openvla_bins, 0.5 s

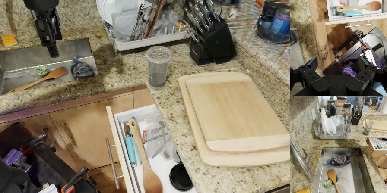R -240 -138 553, -1 71 70, 20 69 -70, 85. Camera 782, 0 -70 -72

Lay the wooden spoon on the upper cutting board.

146 135 135 131 108 112 255
